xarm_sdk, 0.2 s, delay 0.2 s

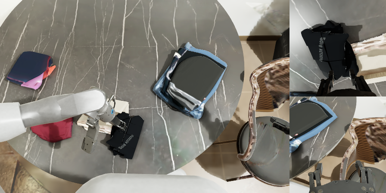R 356 -446 187, 75 29 -60, 35 -94 -1, 72. L 323 135 84, 0 -15 -99, 44 89 -14, 36. Camera 124 21 880, 38 2 -93, 5 -100 0
right.set_servo_cartesian([355.9, -446.1, 187.3, -178.7, -53.0, 19.4])
right.set_gripper_position(850)
left.set_servo_cartesian([323.0, 134.6, 84.2, -172.1, 4.0, 154.4])
left.set_gripper_position(427)

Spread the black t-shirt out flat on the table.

left.set_servo_cartesian([322.6, 135.5, 78.3, -172.0, 3.9, 154.7])
left.set_gripper_position(429)
